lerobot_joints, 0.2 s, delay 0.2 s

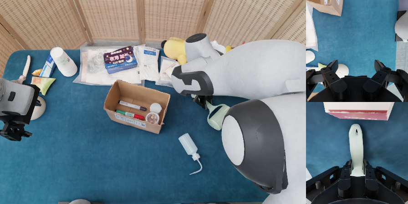R joints 9 26 -2 -122 -18 123 -67, 467 -249 35, -36 -32 -88, 67 -74 -1, 24. L joints 7 -42 10 -158 8 116 59, 307 346 275, 0 0 -100, -100 7 0, 85. Camera 147 -11 853, 36 0 -93, 3 -100 1
{"right_j1.pos": 8.8, "right_j2.pos": 26.5, "right_j3.pos": -1.8, "right_j4.pos": -122.2, "right_j5.pos": -18.1, "right_j6.pos": 123.4, "right_j7.pos": -67.2, "right_grip.pos": 28, "left_j1.pos": 6.8, "left_j2.pos": -42.0, "left_j3.pos": 10.1, "left_j4.pos": -158.0, "left_j5.pos": 7.6, "left_j6.pos": 116.2, "left_j7.pos": 59.4, "left_grip.pos": 100}

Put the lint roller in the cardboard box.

{"right_j1.pos": 8.8, "right_j2.pos": 23.6, "right_j3.pos": -1.6, "right_j4.pos": -122.5, "right_j5.pos": -17.8, "right_j6.pos": 121.0, "right_j7.pos": -66.9, "right_grip.pos": 0, "left_j1.pos": 6.8, "left_j2.pos": -42.0, "left_j3.pos": 10.1, "left_j4.pos": -158.0, "left_j5.pos": 7.6, "left_j6.pos": 116.2, "left_j7.pos": 59.4, "left_grip.pos": 100}
